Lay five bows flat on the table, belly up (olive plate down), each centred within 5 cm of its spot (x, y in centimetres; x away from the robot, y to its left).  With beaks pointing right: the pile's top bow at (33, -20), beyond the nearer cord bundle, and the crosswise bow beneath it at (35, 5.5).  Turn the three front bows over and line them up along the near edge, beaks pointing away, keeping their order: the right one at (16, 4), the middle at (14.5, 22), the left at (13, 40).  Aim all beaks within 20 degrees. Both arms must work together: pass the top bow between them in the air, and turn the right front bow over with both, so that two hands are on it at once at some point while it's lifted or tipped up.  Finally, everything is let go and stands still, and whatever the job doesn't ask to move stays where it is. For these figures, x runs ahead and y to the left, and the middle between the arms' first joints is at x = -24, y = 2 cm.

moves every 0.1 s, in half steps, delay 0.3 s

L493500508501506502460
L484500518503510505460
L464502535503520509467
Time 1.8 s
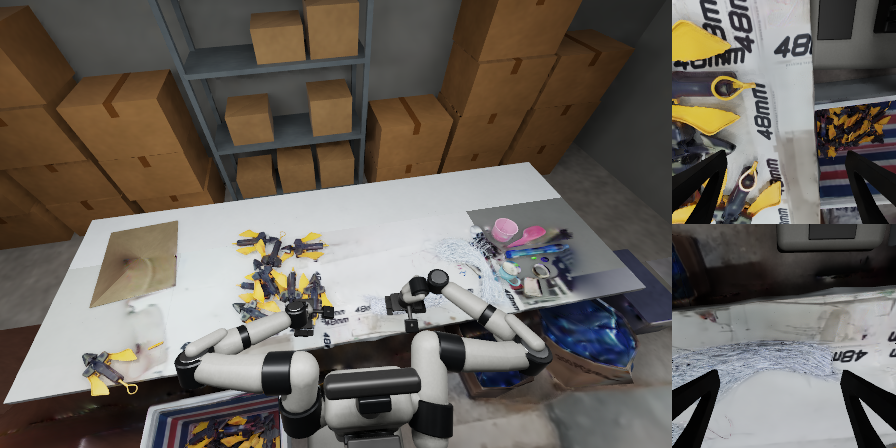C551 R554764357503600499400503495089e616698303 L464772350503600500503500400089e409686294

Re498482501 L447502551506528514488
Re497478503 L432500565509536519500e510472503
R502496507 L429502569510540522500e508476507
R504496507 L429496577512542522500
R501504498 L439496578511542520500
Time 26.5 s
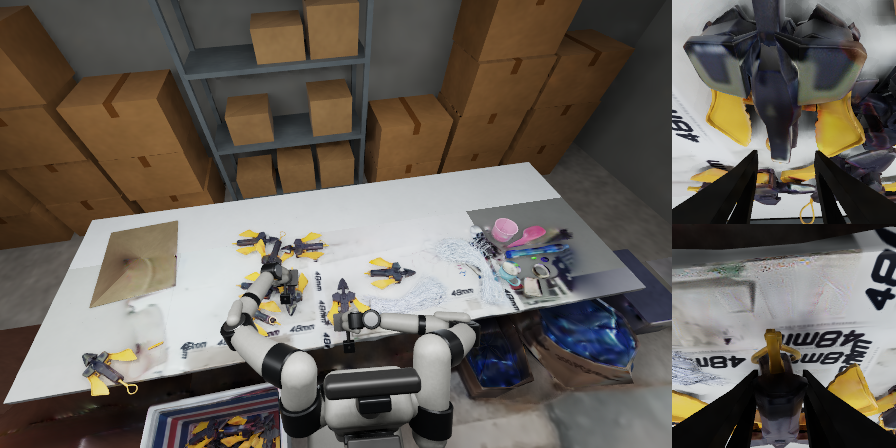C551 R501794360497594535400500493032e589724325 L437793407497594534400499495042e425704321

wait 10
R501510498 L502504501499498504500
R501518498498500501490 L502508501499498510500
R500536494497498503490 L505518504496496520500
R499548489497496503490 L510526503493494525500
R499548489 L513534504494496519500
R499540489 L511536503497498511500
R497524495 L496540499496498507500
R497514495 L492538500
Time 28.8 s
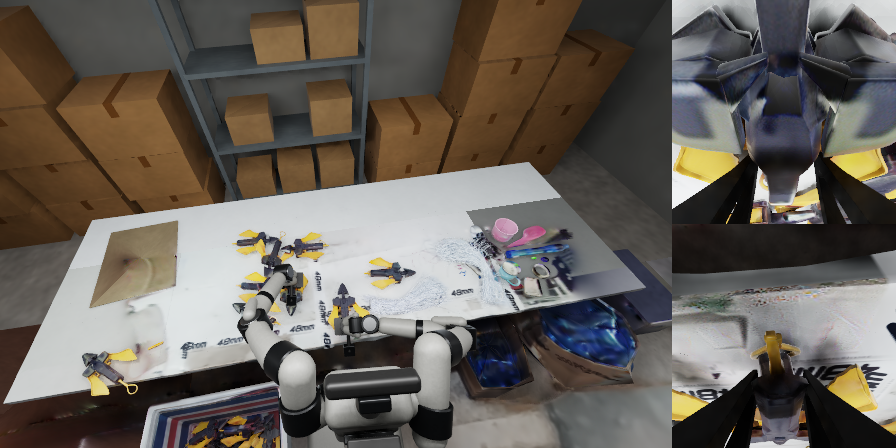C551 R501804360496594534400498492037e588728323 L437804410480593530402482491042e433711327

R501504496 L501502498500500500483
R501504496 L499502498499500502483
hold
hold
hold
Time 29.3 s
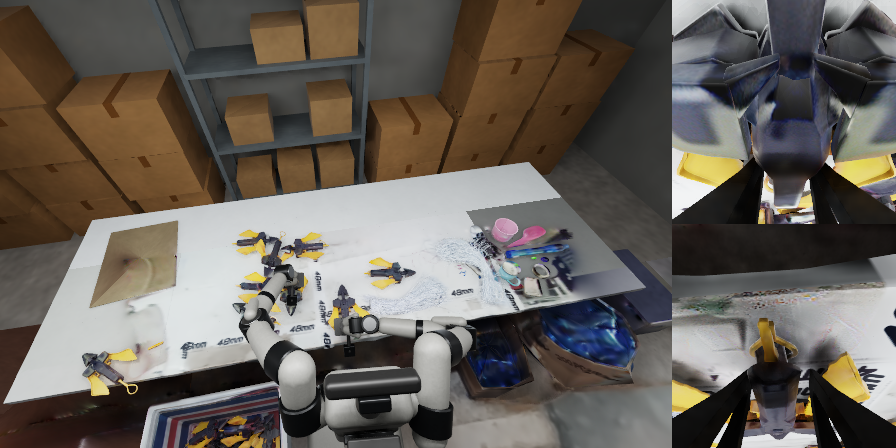C551 R501805359495594533400498491042e588728323 L438804410481593531402482491033e434711327

R501494498 L499492498
R501488498 L499482498
R501472496 L502460499499500498490
R502460492 L496440501498498499490
R504444495 L501422498493490494490
R505438497 L512422489487486488490
R504436501508494502500 L523430478479480479490
R505438506511490505500 L529432473474474476490
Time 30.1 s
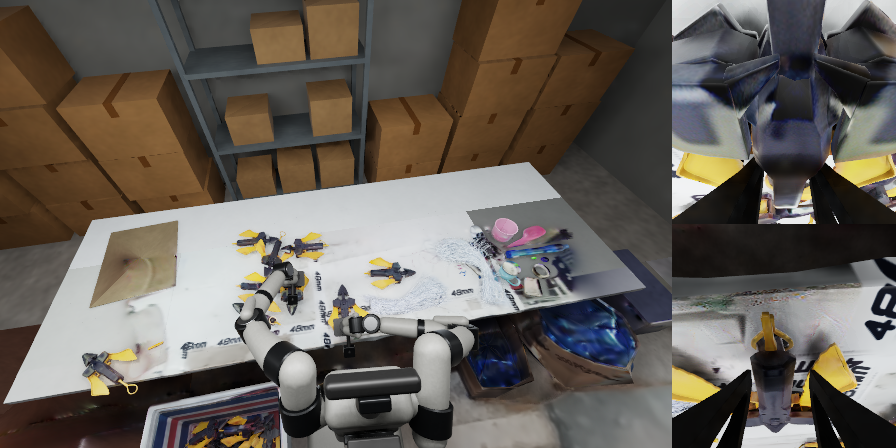C551 R500800357494595532400497491042e590726323 L440799408482594527402484490033e432708326

R503440509514480508500 L529434471471472472490
R498440512517474511500 L532436470471472472490
R497440518521470515500 L540436470473474471490
R497440518522470517500 L540436470473474471490
R499442518523468515500 L535440467471474472490
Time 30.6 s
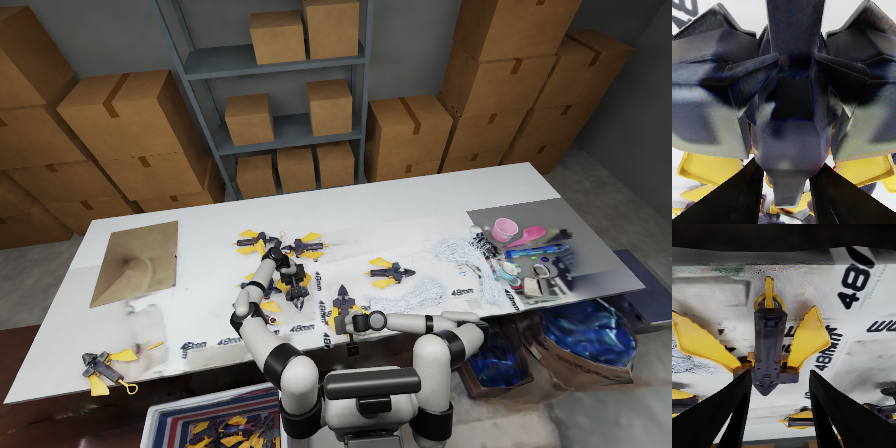C551 R500784356483591537403492477042e595716323 L447783399503600500406502467033e432699327

R499442518523468515500e523436486 L531440465470474474490
R499440518525468516500e520434487 L535438467471474472490
R497438516525468516500 L528438469471472472490
R495440515523468515500 L527440466471472472490
R497444511521468515500 L532440464471472472490
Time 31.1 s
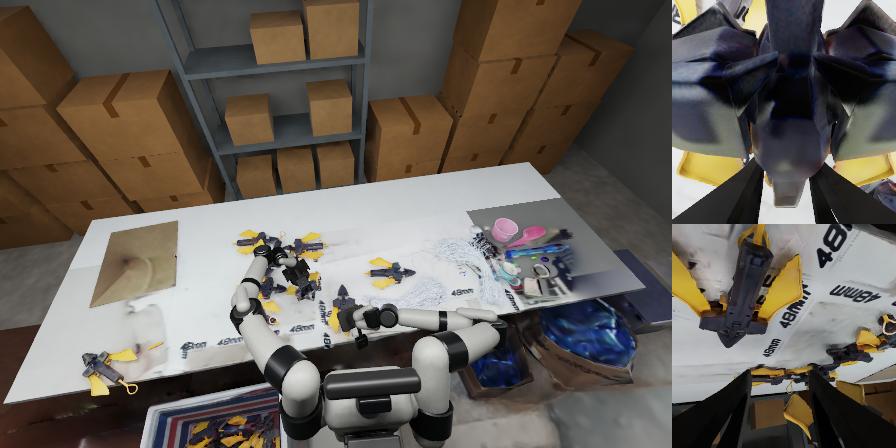C551 R498770360458579544416484448042e602705319 L460769389532592476418514444033e431693326

R497440516522468517500 L532440464471472472490
R496440513522468517500e506452485 L529438465471472472490
R494440513523468515500e503452490 L529438465469472472490
R497440518525468516500 L529440465469472472490
R496440520524470518500 L531440465471472472490e478468462
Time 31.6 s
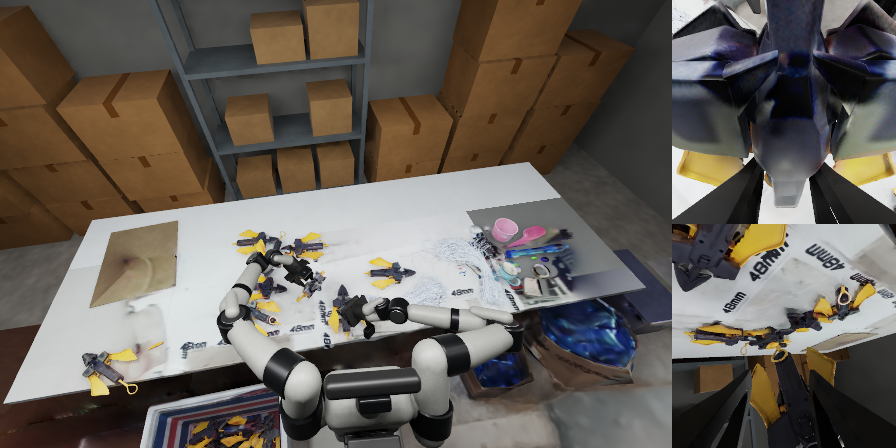C551 R496758361436566540436483425042e605697315 L468756381559573466437515423033e426690320

R497444516523470515500 L531440465471472472490e479466458
R497450511519474514500e496476501 L531438474474472474490
R497456511517478511500e493474504 L528442477478474475490
R497468510514484508500 L518460482484482483490
R493476504510488507500 L509474490490488491490
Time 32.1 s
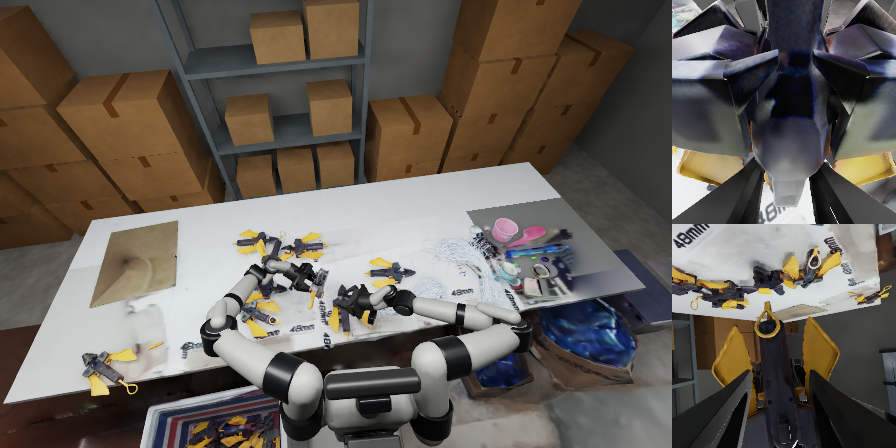C551 R495743364416547528463490407042e606690314 L478741371585541466462501407032e419684310

R496488501505494504500 L504482499497492495490
R495490503e495490503 L501488502
R496492501e495490503 L499494504
R496492501 L501494504
R496494501 L501494504
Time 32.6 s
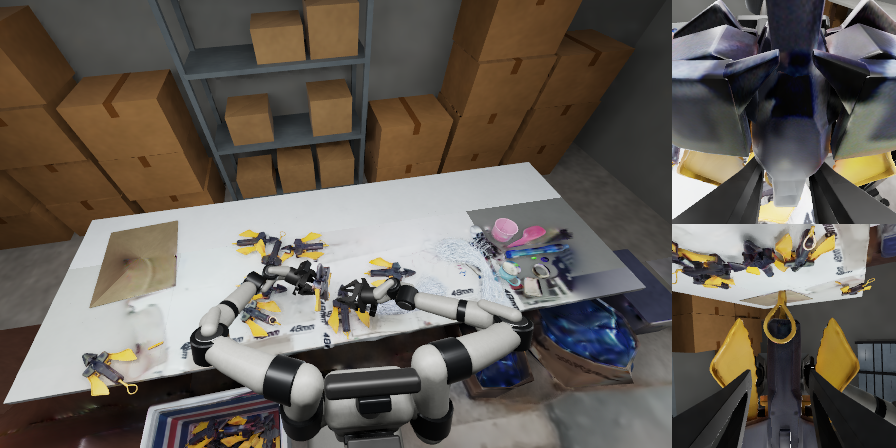C551 R495740365413543524471495404042e605687314 L481736367590531471470496405032e417681305

R496494499 L501494504
R498496499 L499494502
hold
hold
hold
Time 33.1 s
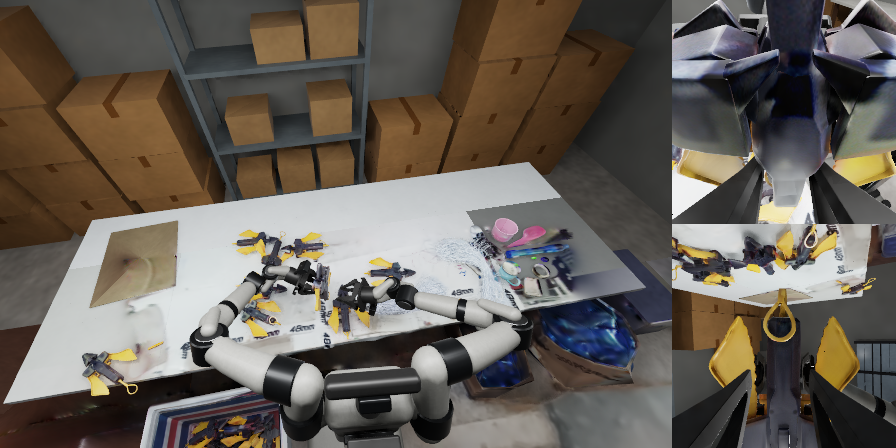C551 R494739365412542524472496404042e604686314 L481736368591531471471496404032e417681305

hold
R491502502
R482506505501500498500
R464514510501504496500
R454518515502506494500
R450518512e467512540
R455520512e466508538
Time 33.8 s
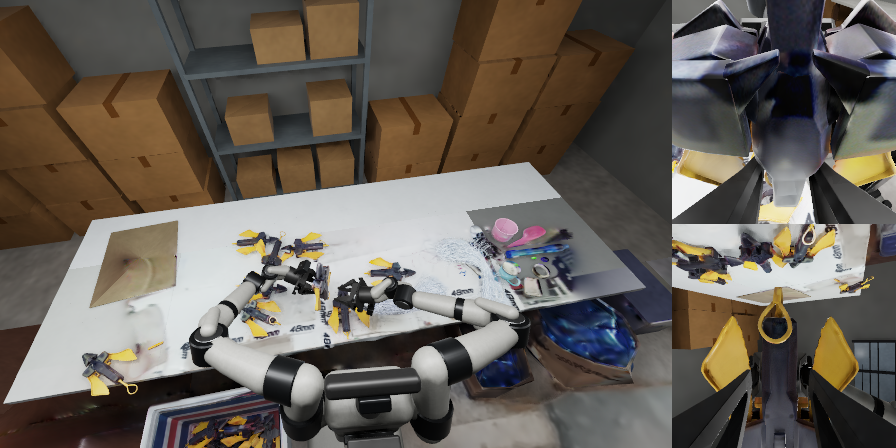C551 R491740366413542525471496404042e602688317 L481735368591531472472496404032e417681305

R462516514
R465510512
R476508510
R488508507
R496506505501504498473
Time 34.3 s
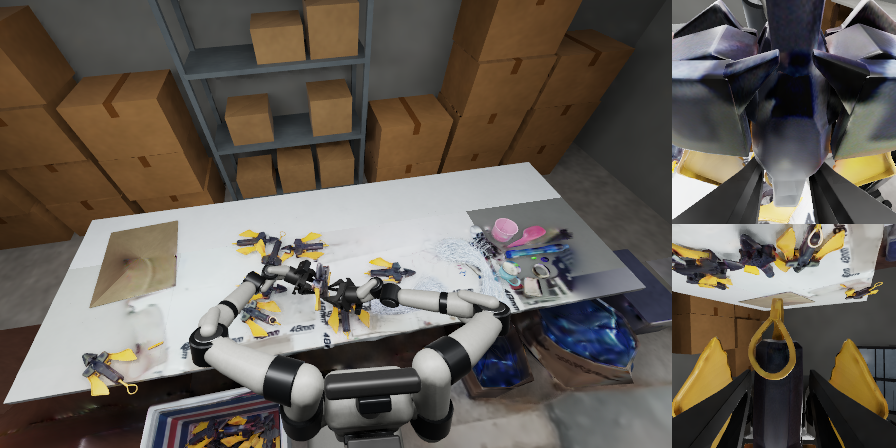C551 R480744368413543525471497404042e596691325 L481735368591531472472496404032e416681305

R500506506501504498473e495492503
R501504502499502498483e495490503
R499502502501502498483
R499502502501502498483
hold
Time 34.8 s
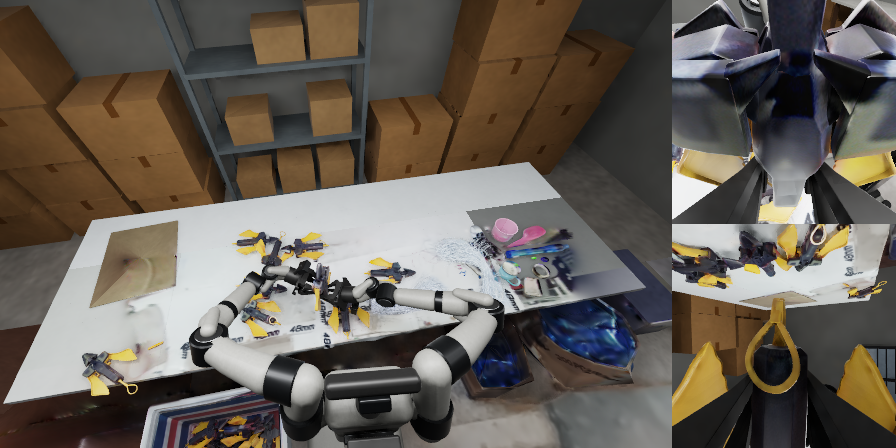C551 R479745369414543526470497405033e594692327 L481736368591531472472496404032e416681305

R501502504
L502500501500500500514
L502500501500500500511
L502500501500500500509
hold
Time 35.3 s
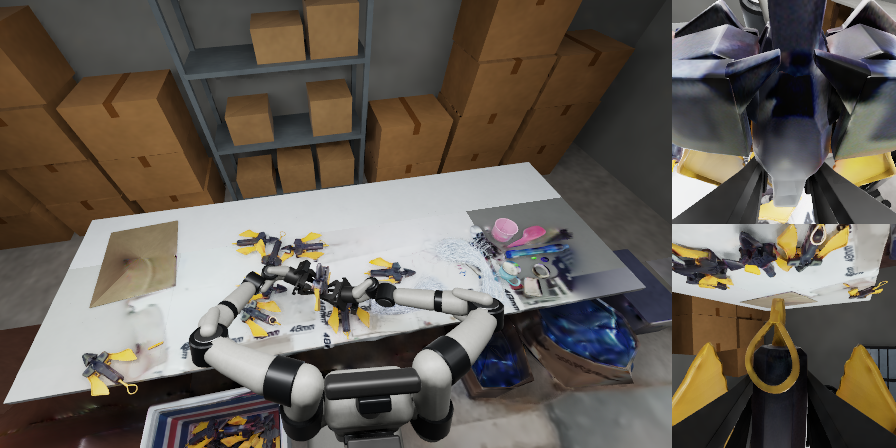C551 R478745369414544526469497405033e594691327 L481736368591531472472496404033e416681305

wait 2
L491496503
L479494506
R497504497496502499490 L457488512
R495510494493504496490 L434488518499500504500
R491524489483512487490e484488512 L417500525502498513500
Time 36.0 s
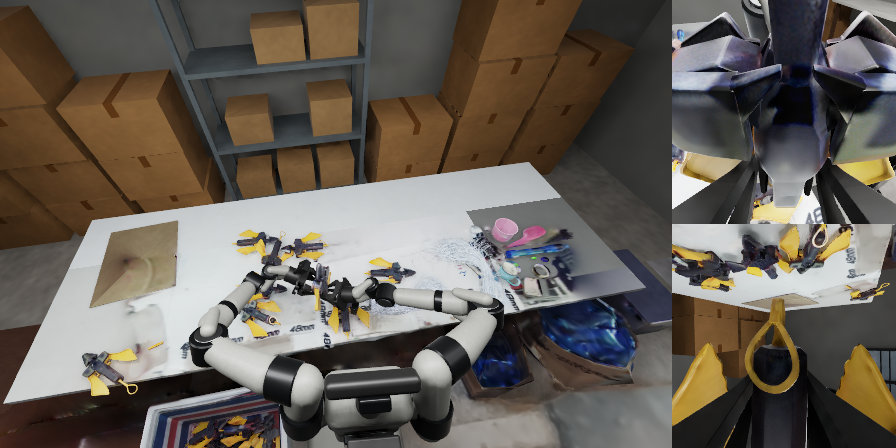C551 R479745369414544527469497405033e594691327 L481735368591531472472497404042e416681305

R488536486477518479490e476488518 L413518526503496520500
R482542482472520475490 L414542529507496533500
R481544480468522474490 L416556529508494542500
R479544481468522474490 L421562533511494547500
R479540481471522472490 L423558540515494548500
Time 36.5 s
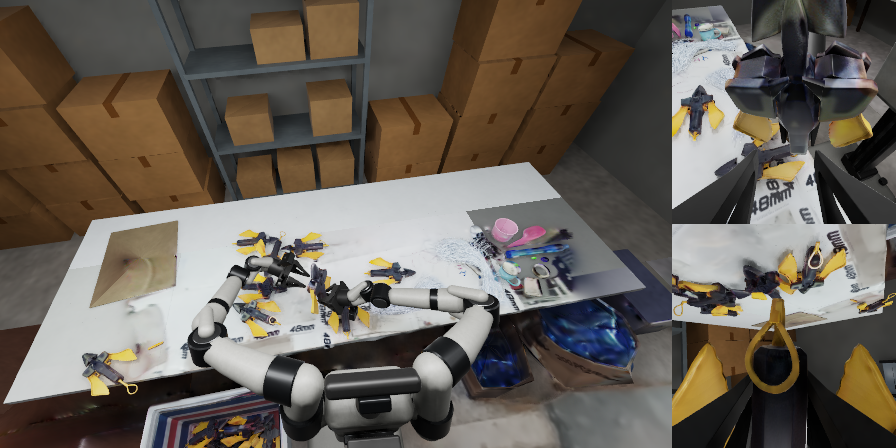C551 R477753366425560528457487411033e589690330 L461735375586544477475497403042e417680305

R479542481469524472490 L422562537513494548500
R477542479468524474490 L423566535511494547500e508506515
R477544480468522474490 L420566537513494548500e508508515
R478546477468522474490 L420562539513492546500
R477544479468522474490 L417568534511492547500
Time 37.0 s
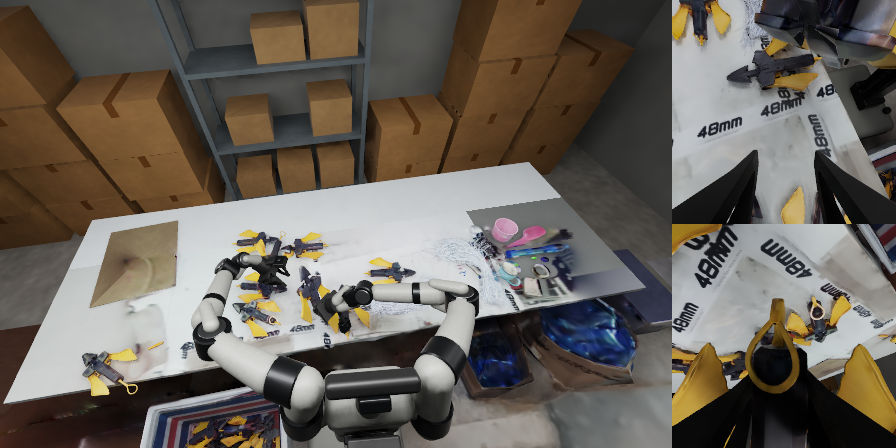C551 R473764361448583521434477429033e578693337 L441750384561579487481499402042e419679309

R476544474466522473490 L419568534510492549500
R476544474466522473490 L422562537512494550500
R475544472466522473490e438544513 L422560537513494548500
R475546472466522473490e437548508 L420560537513494548500
R476546470466524473490 L419564534513492548500
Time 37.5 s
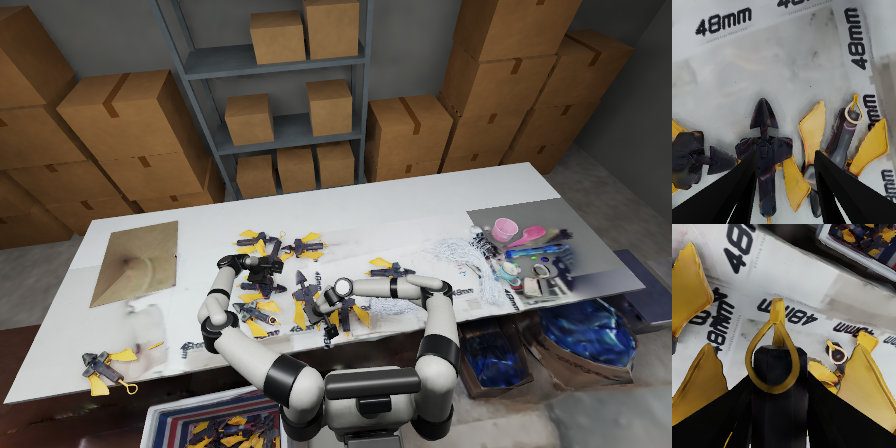C551 R468776356474596504415479452033e563698342 L421766394523597502487505401042e423682314

R476546470466524473490 L426572530510494545500
R473544471466524475490 L434578524507494540500
R474540474469522478490 L453578517504496528500
R476536474471520479490 L469576512503498520500
R481524480479514485490 L486558504502500509500e514548517
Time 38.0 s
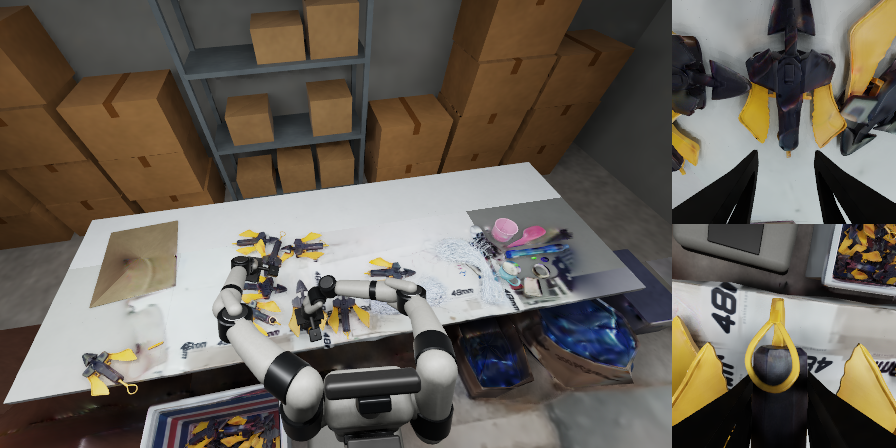C551 R465787351495598481404490473033e549707344 L403778404486598514490513401042e428687320

R486514485486510492490 L497544497e508534509
R491504489492504498490 L499524496
R497502497 L491510495
L499506498
Re494494500 L501506496
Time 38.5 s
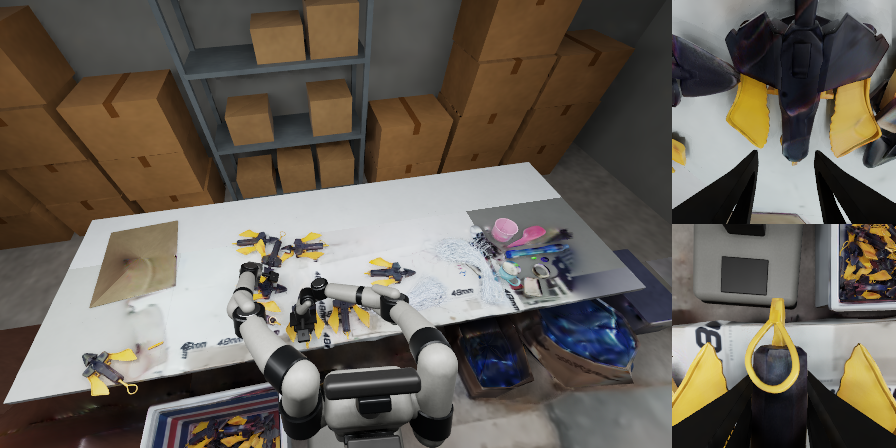C551 R461793347505593464401500487033e538714342 L396791406474595517490514402042e433697326

Re494494500 L499508496
L497506495
L499506496
L499504498
hold
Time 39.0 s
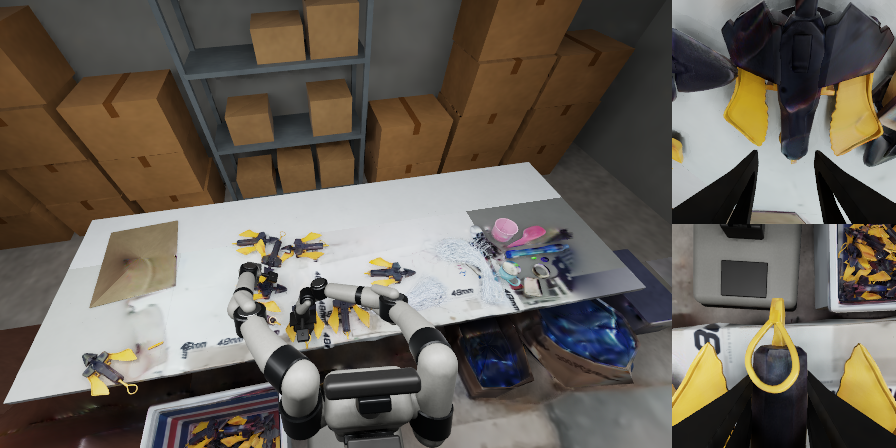C551 R461794347505593464401500488033e537714342 L396791406474595516490514402042e433698326

hold
hold
hold
hold
R500508500 L500510500
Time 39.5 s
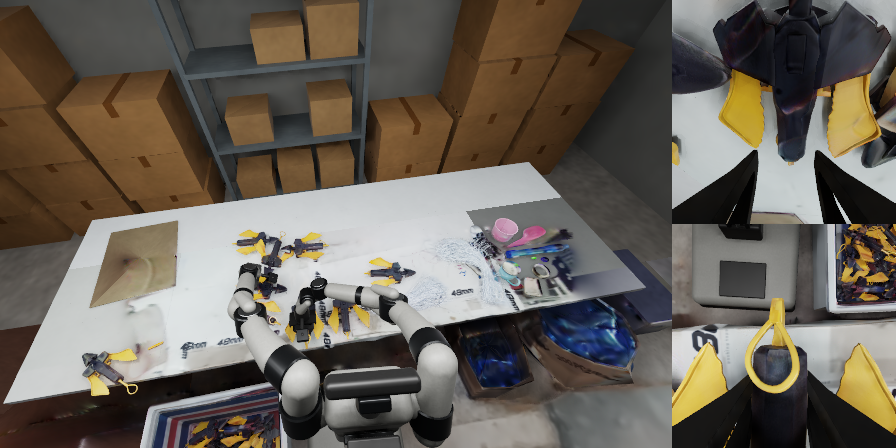C551 R460794347504593463401500488033e537714342 L396792406474595516490514401042e434698327

R499518502501500498490 L499520498
R499536502503502497490 L499540496
R498550501504502495490 L499552496498500501500
R499548498 L501554496
R497540497 L506554500
R495524496 L504540499
R497514497 L499532489
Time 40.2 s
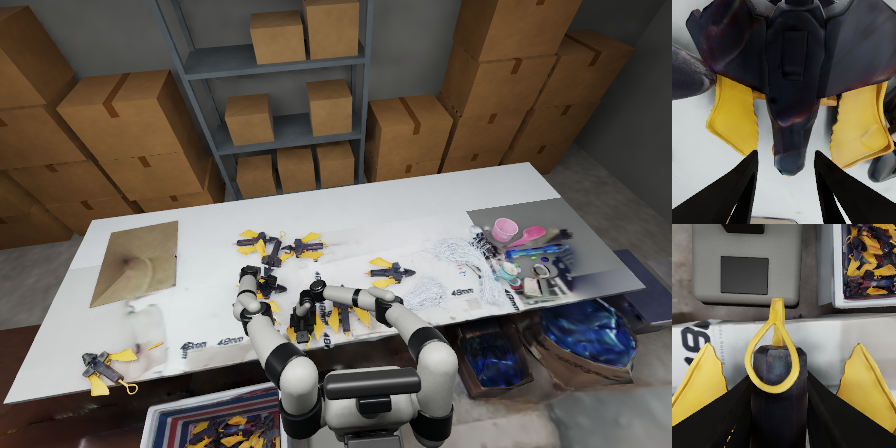C551 R461801348506593465401502489033e534716340 L394798406473595516490514401042e436703329

R496504499502500501514 L502518492496500499473
R499502502502500501512 L495506496498500501473
R499502502502500501510 L491500495499500502483
L493500496498498501483
L495498496498498499483
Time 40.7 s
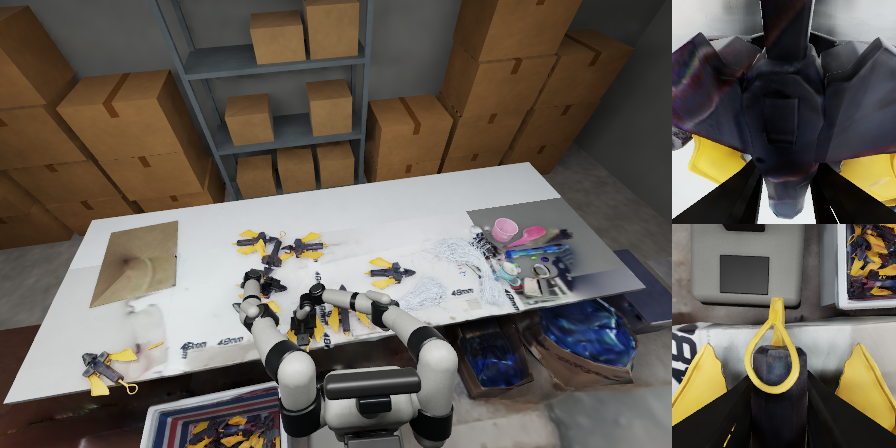C551 R460805347507593465401503489038e531718339 L396806407474595517489514402033e437710330

L495500494
L495498496
L495498496
L497498497
hold
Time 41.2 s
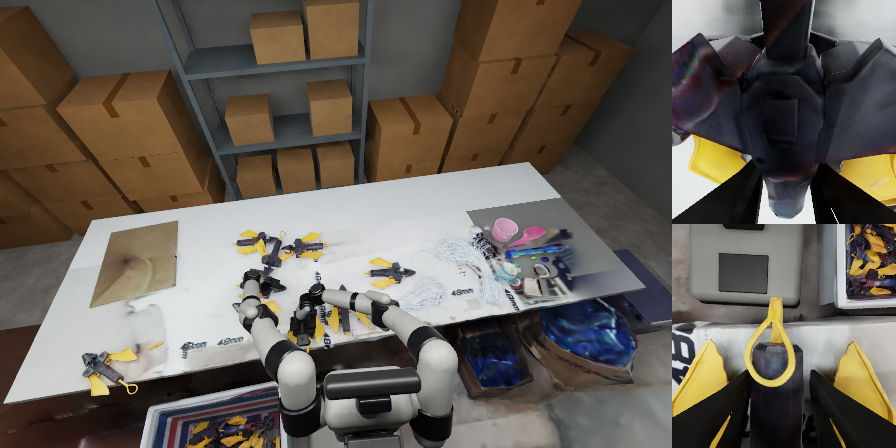C551 R460805348506594465401502488043e531718339 L396806407474595517489514402033e437711330

hold
R501494502 L500492500
R501486502 L500482500
R502466507 L502462501
R503450511 L504438507
